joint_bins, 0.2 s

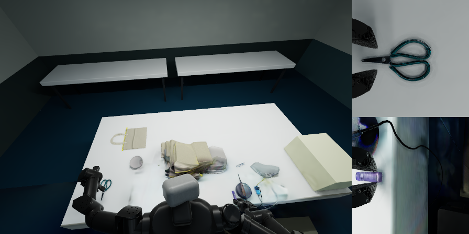R joints 89 -54 -37 -121 118 -15 6, 154 -481 14, 47 2 -88, -3 100 0, 20. L joints -43 68 -48 -57 22 67 -54, 319 675 62, -5 1 -100, -7 -100 -1, 42. Camera -70 12 1349, 68 -4 -73, -9 -100 -3

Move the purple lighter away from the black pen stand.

135 132 116 121 126 123 126 19 128 128 128 128 128 128 128 115
